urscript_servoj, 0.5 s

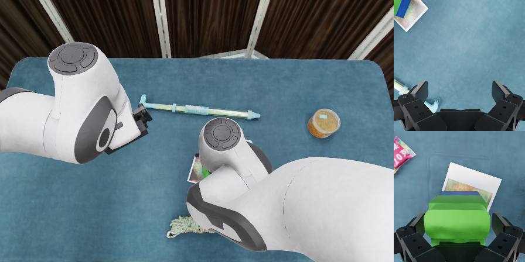R joints 15 4 14 -156 -10 161 78, 355 -50 61, 3 -2 -100, -100 -9 -3, 85. L joints -9 -18 -1 -152 -1 134 92, 394 184 202, -1 -1 -100, -56 83 0, 85. Camera 168 -1 854, 36 1 -93, 5 -100 1
servoj([0.2595, 0.0742, 0.2440, -2.7141, -0.1697, 2.8017, 1.3634]) # right
rq_move(0) # right
servoj([-0.1565, -0.3221, -0.0123, -2.6557, -0.0090, 2.3313, 1.6044]) # left
rq_move(1) # left

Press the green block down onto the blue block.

servoj([0.2664, -0.0484, 0.2605, -2.7164, -0.0599, 2.6881, 1.2817]) # right
rq_move(0) # left
